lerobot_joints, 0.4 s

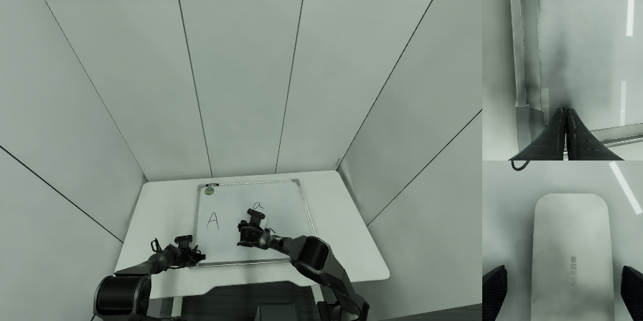R joints 54 126 -82 -43 52 105, 351 -34 45, 48 -23 -85, -42 -91 1, 88. L joints -2 89 -25 -47 19 39, 236 240 29, 21 -26 -94, -2 -97 26, 0. Camera -43 41 958, 68 -2 -74, -6 -100 -2
{"right_j1.pos": 54.2, "right_j2.pos": 126.1, "right_j3.pos": -81.5, "right_j4.pos": -42.6, "right_j5.pos": 51.9, "right_j6.pos": 104.9, "right_grip.pos": 88, "left_j1.pos": -2.5, "left_j2.pos": 89.1, "left_j3.pos": -25.3, "left_j4.pos": -46.8, "left_j5.pos": 19.1, "left_j6.pos": 39.0, "left_grip.pos": 0}

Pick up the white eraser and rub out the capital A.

{"right_j1.pos": 53.7, "right_j2.pos": 126.4, "right_j3.pos": -80.2, "right_j4.pos": -43.1, "right_j5.pos": 50.7, "right_j6.pos": 105.7, "right_grip.pos": 72, "left_j1.pos": -2.5, "left_j2.pos": 89.5, "left_j3.pos": -25.1, "left_j4.pos": -48.2, "left_j5.pos": 18.7, "left_j6.pos": 40.5, "left_grip.pos": 0}
